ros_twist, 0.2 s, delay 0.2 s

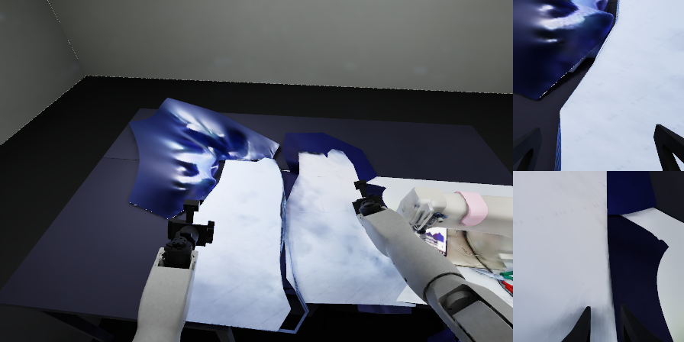R 785 -374 29, 72 -30 -63, 1 -90 44, 24. L 607 272 151, 81 5 -58, -3 -99 -13, 89. Base. Camera 157 61 865, 69 1 -72, 1 -100 -1

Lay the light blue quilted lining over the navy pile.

right_twist: {linear: {x: -0.036, y: 0.069, z: 0.115}, angular: {x: 0.11, y: -0.05, z: 0.03}}
right_gripper: {position: 0.026}
left_twist: {linear: {x: 0.000, y: 0.000, z: 0.000}, angular: {x: 0.00, y: 0.00, z: 0.00}}
left_gripper: {position: 0.089}
cmd_vel: {linear: {x: 0.000, y: 0.000}, angular: {z: 0.00}}
